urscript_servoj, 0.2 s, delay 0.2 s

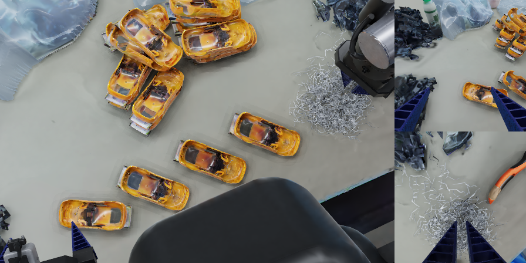R joints -16 -60 28 -84 -63 68 -11, 277 -403 29, 0 0 -100, -91 -41 0, 17. L joints 49 19 -12 -140 10 27 93, 241 225 154, 80 -12 -59, -16 -99 -2, 103. Camera 127 -7 1180, 16 -7 -98, -41 -91 0
servoj([-0.2866, -1.0489, 0.4914, -1.4667, -1.1065, 1.1879, -0.1904]) # right
rq_move(213) # right
servoj([0.8589, 0.3294, -0.2009, -2.4376, 0.1733, 0.4728, 1.6170]) # left
rq_move(0) # left

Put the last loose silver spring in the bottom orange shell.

servoj([-0.2838, -1.0522, 0.4898, -1.4730, -1.1079, 1.1893, -0.1873]) # right
rq_move(218) # right
